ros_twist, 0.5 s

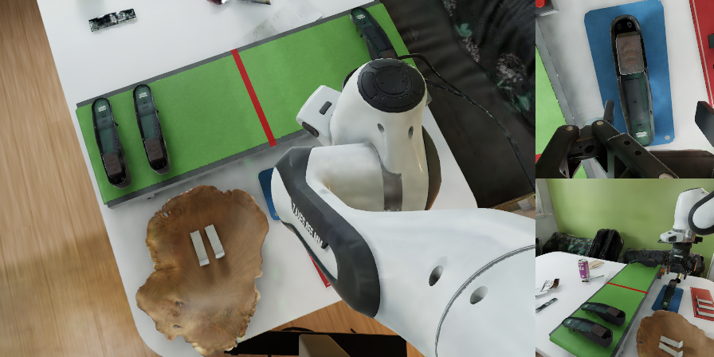R 503 51 131, 1 -2 -100, -98 -18 -1, 76. Camera 298 178 854, 24 0 -97, 5 -100 1

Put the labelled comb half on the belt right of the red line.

twist: {linear: {x: 0.022, y: -0.031, z: -0.050}, angular: {x: 0.01, y: 0.01, z: 0.16}}
gripper: {position: 0.080}
